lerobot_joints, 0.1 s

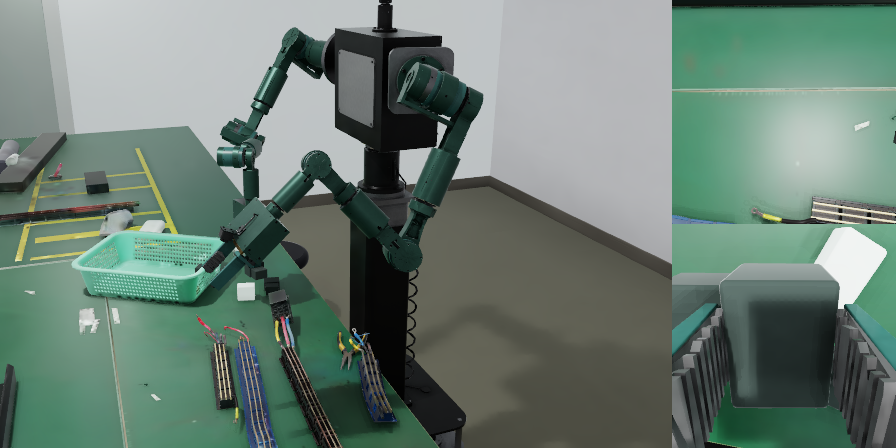R joints -55 94 41 -71 24 95 51, 347 -59 134, 2 3 -100, 21 -98 -2, 35. L joints 65 79 -87 -112 2 91 -16, 557 461 343, 74 0 -67, -2 -100 -2, 80. Torso joints 55. Base. Camera 794 1723 907, -34 -87 -34, -93 37 0
{"right_j1.pos": -54.9, "right_j2.pos": 93.8, "right_j3.pos": 41.1, "right_j4.pos": -71.0, "right_j5.pos": 23.7, "right_j6.pos": 94.8, "right_j7.pos": 50.5, "right_grip.pos": 44, "left_j1.pos": 64.5, "left_j2.pos": 79.1, "left_j3.pos": -86.8, "left_j4.pos": -112.0, "left_j5.pos": 1.5, "left_j6.pos": 90.9, "left_j7.pos": -16.2, "left_grip.pos": 100, "t1.pos": 54.6, "forward.pos": 0.0, "left.pos": 0.0, "turn_left.pos": 0.0}

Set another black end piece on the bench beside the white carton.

{"right_j1.pos": -53.3, "right_j2.pos": 95.7, "right_j3.pos": 32.7, "right_j4.pos": -68.5, "right_j5.pos": 27.6, "right_j6.pos": 92.3, "right_j7.pos": 48.8, "right_grip.pos": 28, "left_j1.pos": 64.5, "left_j2.pos": 79.1, "left_j3.pos": -86.8, "left_j4.pos": -112.0, "left_j5.pos": 1.5, "left_j6.pos": 90.9, "left_j7.pos": -16.2, "left_grip.pos": 100, "t1.pos": 54.6, "forward.pos": 0.0, "left.pos": 0.1, "turn_left.pos": 0.0}
